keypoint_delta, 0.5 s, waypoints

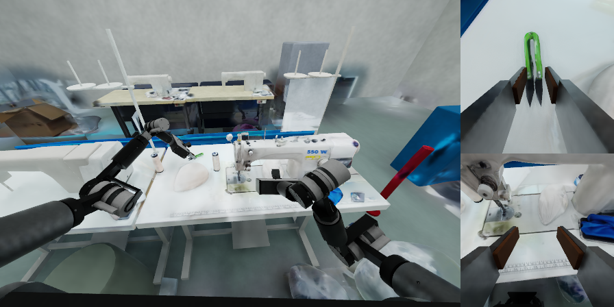R 156 483 435, 2 67 74, 100 0 -3, 49. L -234 585 741, 50 82 28, 49 0 -87, 23. Base. Head 0 37. Camera 604, -1 61 79, 100 2 0

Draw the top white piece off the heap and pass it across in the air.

R500500500495500500504500500 L500500500511500480491500517 B500500500
